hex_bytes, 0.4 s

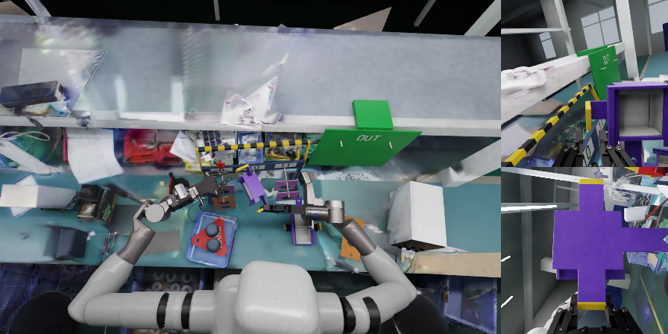R 65 874 223, -98 -21 0, -21 97 12, 32. L -66 847 328, 89 -12 43, 45 21 -87, 19. Camera 1222, 2 92 39, 100 -2 0

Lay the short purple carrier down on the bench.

7FA8028018037FF7F5FFF8087F385080B7FC803BB8
